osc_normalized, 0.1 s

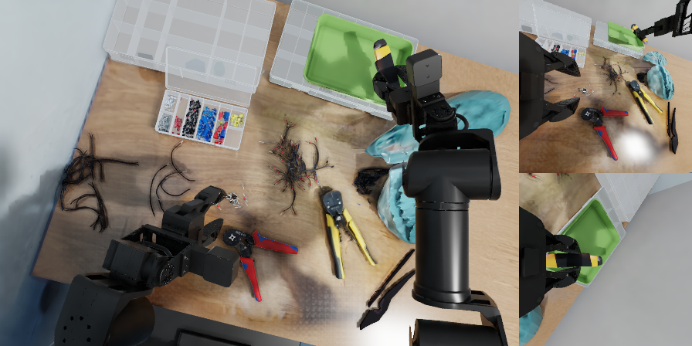R 714 -194 116, 73 20 -66, 49 -82 29, 32. L 327 88 97, 45 -38 -81, -89 -11 -44, 53. Camera 293 74 843, 17 -6 -98, 25 -96 10

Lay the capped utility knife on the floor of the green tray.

[0.038, 0.005, -0.032, -0.017, 0.000, 0.012, 1.00, 0.000, 0.000, 0.000, 0.000, 0.000, 0.000, -0.17]
